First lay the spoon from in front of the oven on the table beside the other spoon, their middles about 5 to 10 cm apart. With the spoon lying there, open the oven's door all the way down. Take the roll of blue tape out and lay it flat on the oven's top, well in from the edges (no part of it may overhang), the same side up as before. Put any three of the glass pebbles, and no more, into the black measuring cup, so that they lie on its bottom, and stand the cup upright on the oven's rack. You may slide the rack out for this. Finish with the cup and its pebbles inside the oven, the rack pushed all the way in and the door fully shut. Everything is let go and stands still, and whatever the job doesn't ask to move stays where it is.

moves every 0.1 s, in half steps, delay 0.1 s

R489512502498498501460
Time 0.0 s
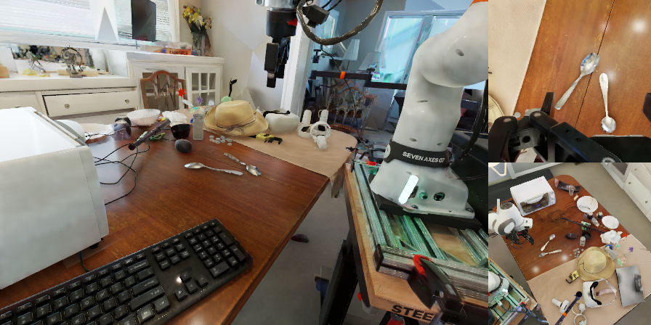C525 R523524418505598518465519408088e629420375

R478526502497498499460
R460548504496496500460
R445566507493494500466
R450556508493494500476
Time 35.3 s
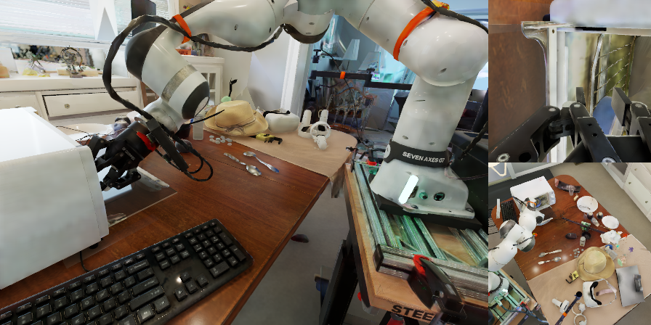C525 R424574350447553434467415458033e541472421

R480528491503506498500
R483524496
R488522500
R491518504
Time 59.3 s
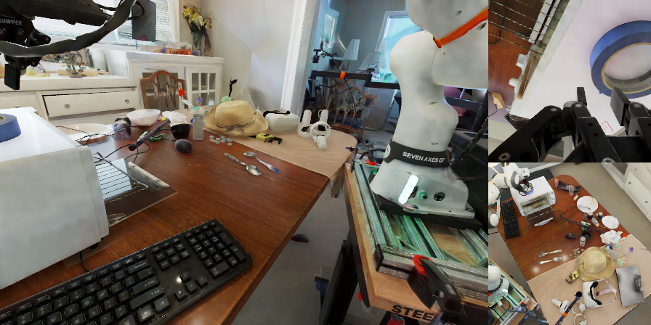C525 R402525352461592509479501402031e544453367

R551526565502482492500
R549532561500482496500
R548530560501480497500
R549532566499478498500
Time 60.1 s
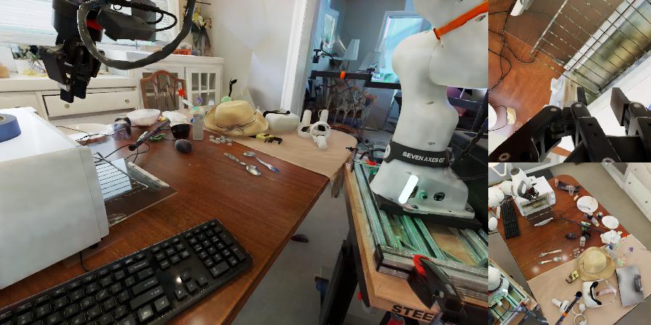C525 R416533373468594507495506400031e552441376

R537520557496484500500
R536520560496484500500
R536520560496484500500
R540524567497482499500
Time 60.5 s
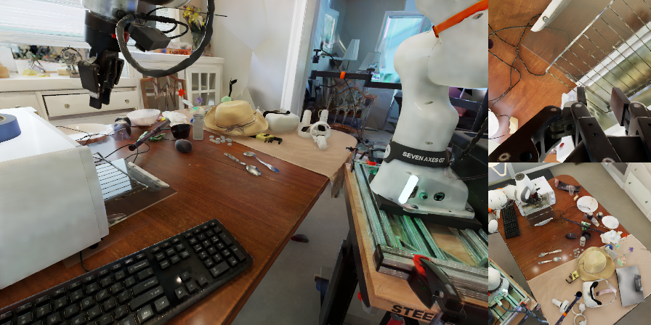C525 R423538382471596506503507400031e555438380

R529518557496486500500
R532518560496486500500
R532520565496484500500
R536524572496482500500
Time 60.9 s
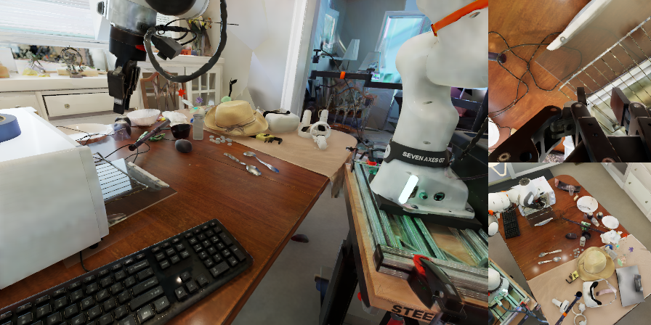C525 R430542391474597504511507401031e557436384

R527518561497486502500
R528518565497486502500
R528518565497486502500
R532522572497484502500
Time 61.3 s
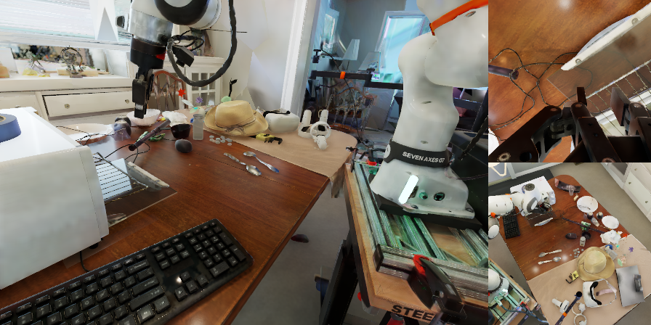C525 R437547400477597502519507402031e559434388

R524516563498486504500
R526518566498486504500
R527518568498486504500
R531522575497484502500
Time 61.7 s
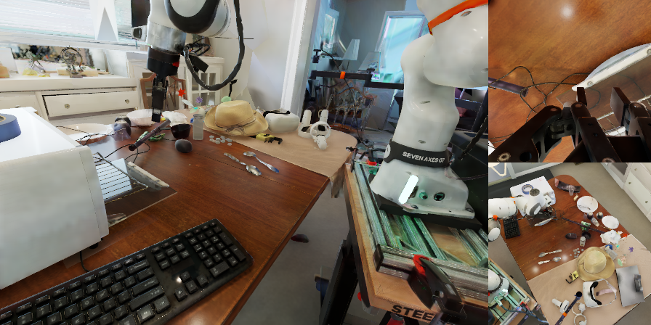C525 R444551409480598501527506404031e560433391

R523516566498488504500
R524516570498488504500
R525518572499486503500
R528522577499484503500
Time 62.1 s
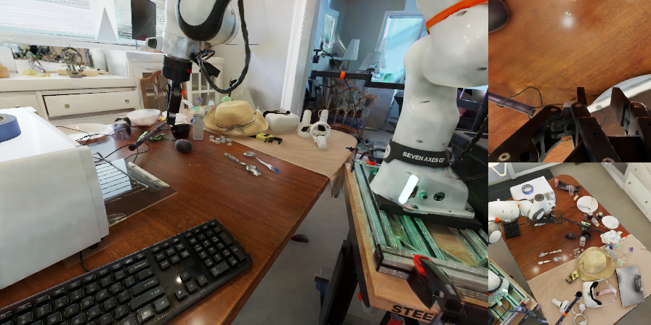C525 R451555419483599500534506406031e561433395

R520516568498488504500
R521518570498488504500
R521520574499488503500
R527524580499486503500
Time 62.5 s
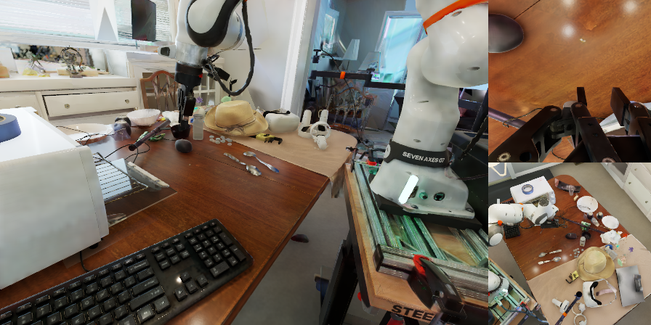C525 R458559428486599499541505409031e562433398

R518520569499488503500
R519524574499488503500
R520528575499488503500
R523532585499486503500
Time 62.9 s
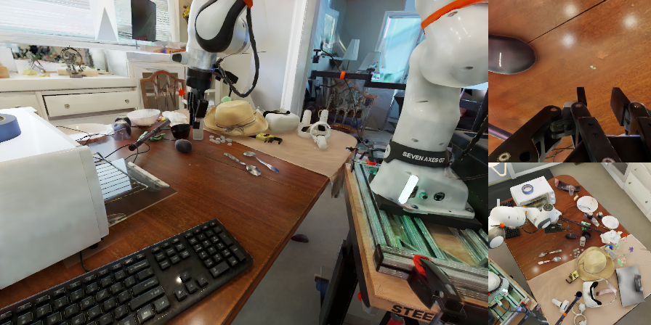C525 R464563437489599499548504412031e563433402

R516530573499488503500
R516532577499488503500
R516534580499486503500
R520538587501486502500
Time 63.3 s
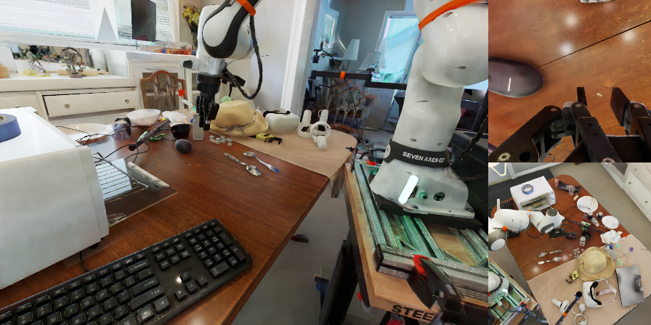C525 R471567446492600499555503416031e563434405

R514532577499488503500
R516534580501488502500
R516534585501486502500
R522536593503484501500
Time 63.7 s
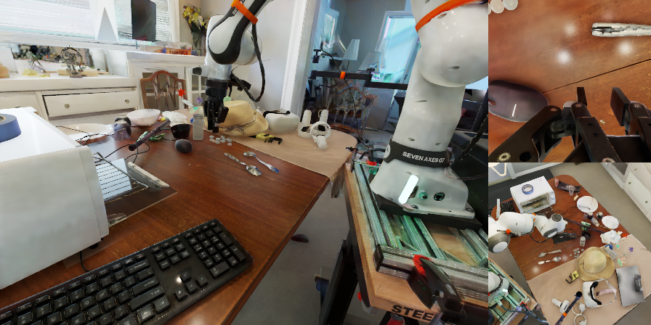C525 R478571455494600498561502420031e563435409

R513532584503488501500
R515534590503488501500
R514534596504486500500
R517536601504484500500
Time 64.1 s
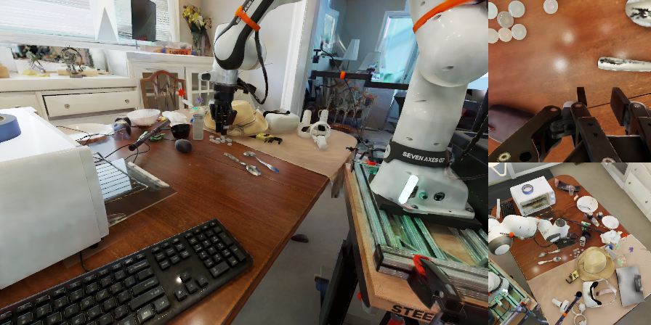C525 R484575463497600497566500425031e563437413

R512534592504486500500
R509532589503488501500
R505528582503490501500
R501526575503490501500
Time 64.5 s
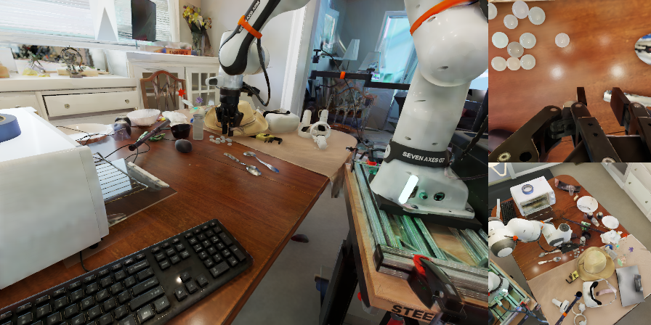C525 R490579472499600498571499430031e563439417

R499522569503492501500
R498520563503492501500
R494518558503494501500
R495516555
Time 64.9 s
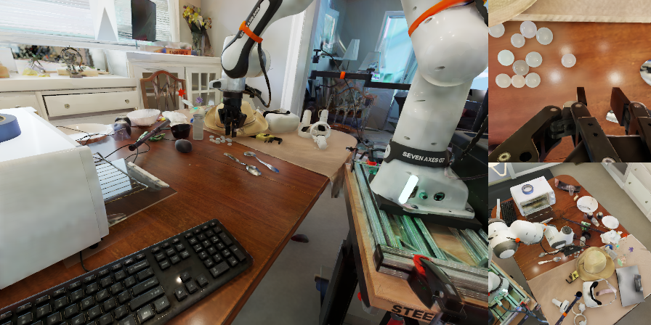C525 R493582477500600498574499433031e563441420

R494514554
R494514554503496501500
R494514554
R492514550
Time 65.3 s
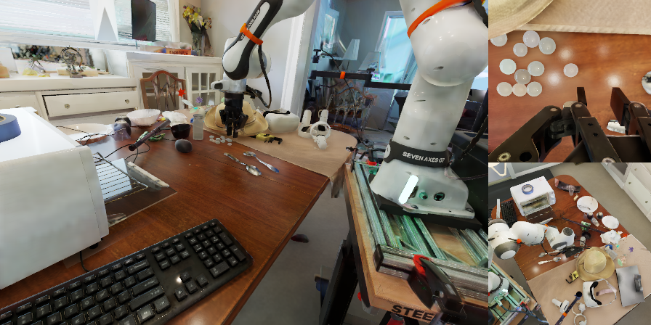C525 R494583479501600499575498434031e563442421

R490512544
R488510541
R487508539
R487506539
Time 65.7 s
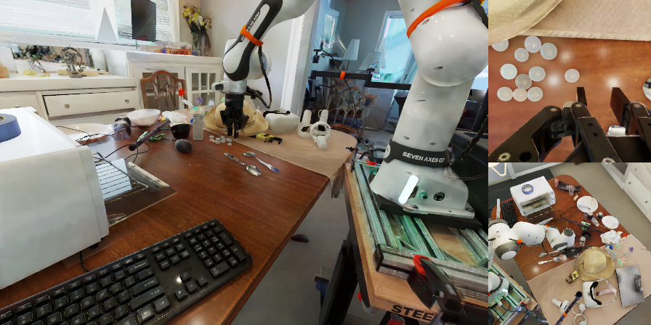C525 R495583480501600499576498435031e562443422

R487506539
R488506534
R490504525
R491502513
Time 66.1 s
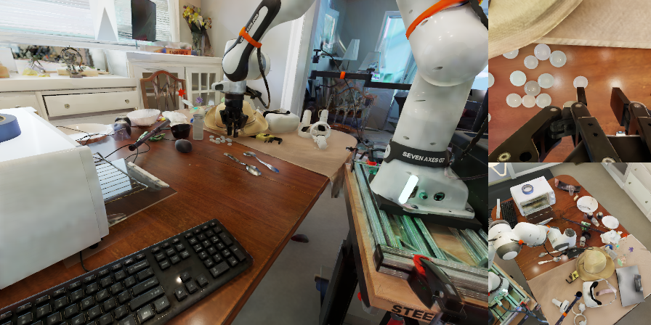C525 R494584484501600500576499435031e562444423

R492500503
R496498498
R498496494
R500496493
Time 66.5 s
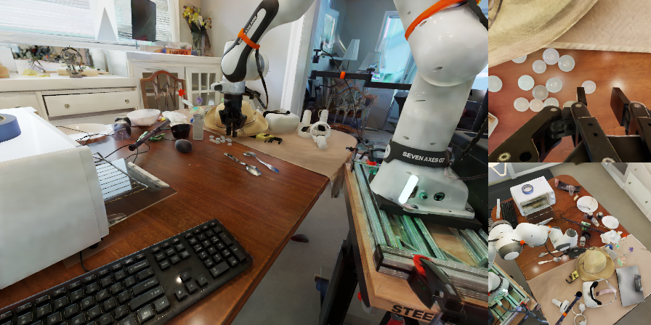C525 R493585486501600500576500435031e561446424

R500498493
R500498493
R500498493
R500498493
R500498493
R501498494
R502498496
R503498498
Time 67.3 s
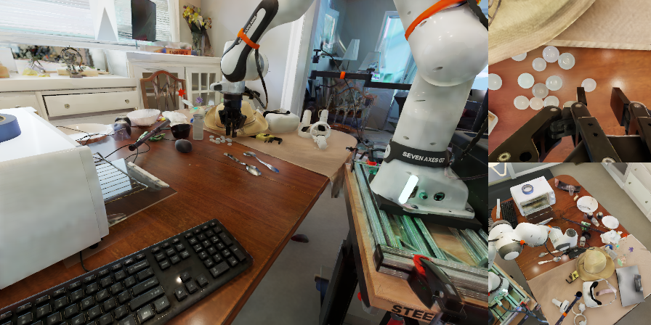C525 R493585485500600500576500435031e561445424

R505498497
R503496498
R503496498
R502496499
R502496499
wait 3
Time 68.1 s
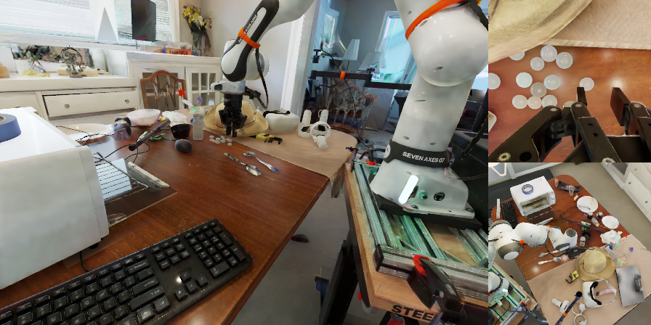C525 R493584485500600500576499435031e561445424

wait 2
R498514504
R496526505
R494538506
R492546510
R490548511
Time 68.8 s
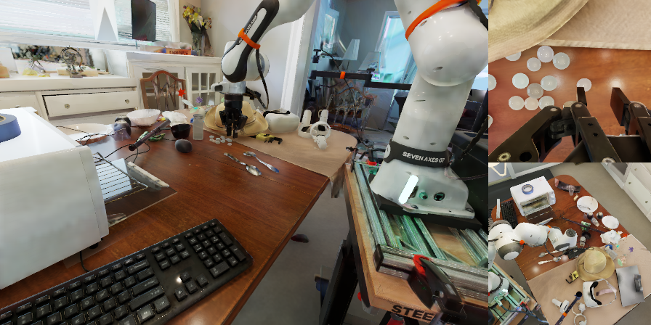C525 R494585484501600499576499435031e561445424

R485546514
R484540515
R480536517
R480534517
